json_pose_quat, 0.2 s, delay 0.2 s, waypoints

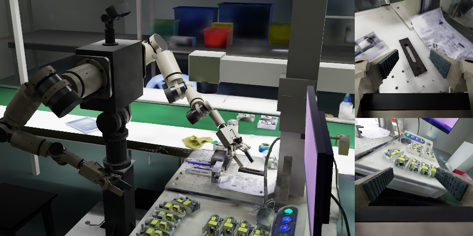R 286 -453 77, 93 -1 -38, 10 -95 29, 76. L 633 -1 39, 67 -37 -64, -48 -88 -1, 60. Camera 898 -1615 833, -32 88 -34, 94 34 0
{"right": {"position": [0.286, -0.453, 0.077], "rotation": [0.093, 0.820, 0.126, 0.550], "gripper": 0.076}, "left": {"position": [0.633, -0.001, 0.039], "rotation": [0.101, 0.877, -0.228, 0.411], "gripper": 0.060}}

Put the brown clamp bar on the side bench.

{"left": {"position": [0.631, -0.002, 0.029], "rotation": [0.105, 0.877, -0.226, 0.410]}}
